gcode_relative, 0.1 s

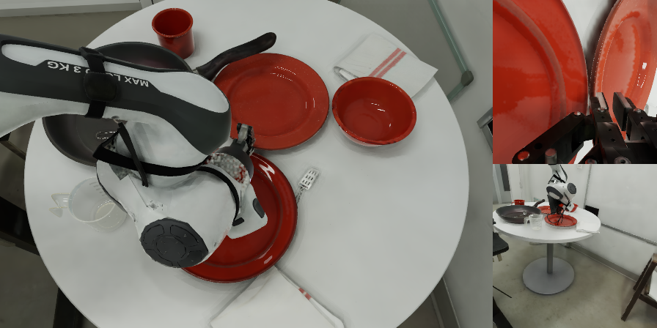R 727 -5 53, 29 71 -64, 24 59 77, 14. Camera 694 -344 640, 4 45 -89, 100 -7 1

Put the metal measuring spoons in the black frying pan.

G91 G1 X-1.2 Y-2.6 Z3.1 A0.0 B0.0 C0.0 S14.3
